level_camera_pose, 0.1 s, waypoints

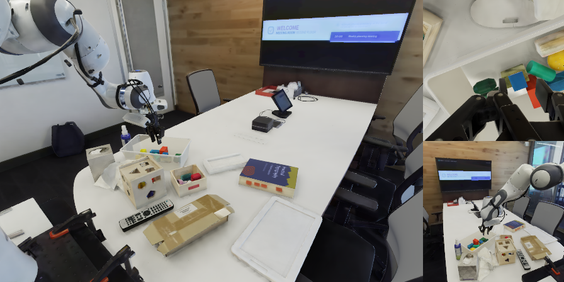R -281 479 960, 6 99 12, -83 -2 55, 39. Camera 643, -1 45 89, 100 2 0
R430620490506599512417498555039

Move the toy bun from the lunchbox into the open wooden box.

R422622500512598517432496573039
